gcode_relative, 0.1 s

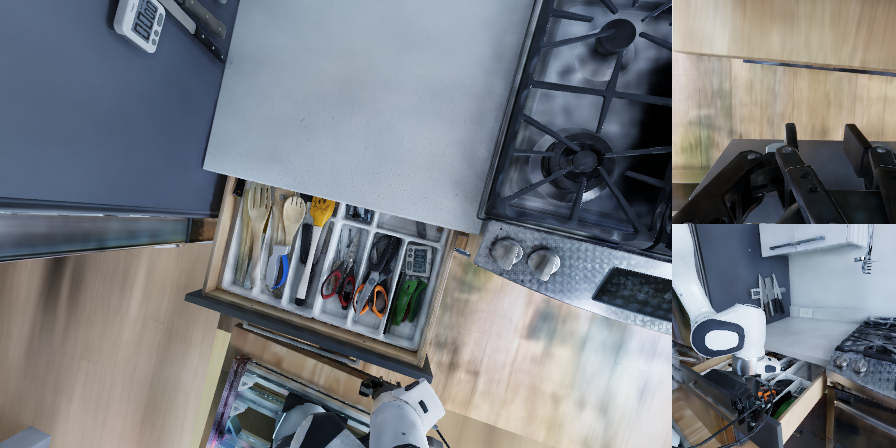R 205 -152 -52, -21 -1 -98, -9 100 1, 39. Camera 580 -33 663, -7 18 -98, 31 -93 -19

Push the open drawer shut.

G91 G1 X0.0 Y0.0 Z0.0 A0.0 B0.0 C0.0 S38.4
